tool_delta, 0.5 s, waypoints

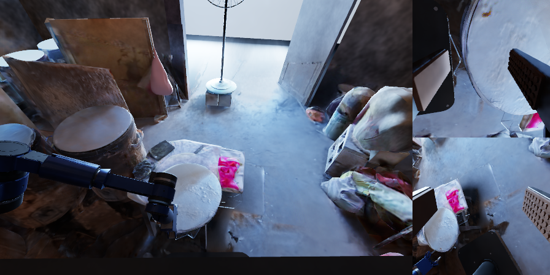R 499 230 231, -1 81 59, 80 36 -49, 75. L -133 779 273, -1 97 24, -4 -24 97, 56. Base. Camera 905, 0 71 70, 100 0 0

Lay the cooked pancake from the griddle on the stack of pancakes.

R500500500 L581508413500500500502
